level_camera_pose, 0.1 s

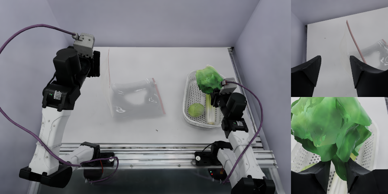R 354 798 487, -8 29 95, 99 -7 10, 26. L -219 560 490, 7 30 95, 98 14 -11, 55. Camera 972, 0 86 50, 100 0 0
R588700372492529595599493510026 L445640372507530595598514489055

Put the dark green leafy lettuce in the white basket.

R588701372492530595599493511000 L445640372507530595598514489056
